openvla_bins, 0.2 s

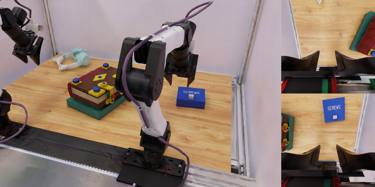R 146 -44 921, 18 41 89, 95 15 -26, 59. L -482 -147 1094, 16 43 89, 95 17 -25, 59. Camera 623, 0 -86 -52

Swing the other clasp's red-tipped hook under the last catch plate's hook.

done
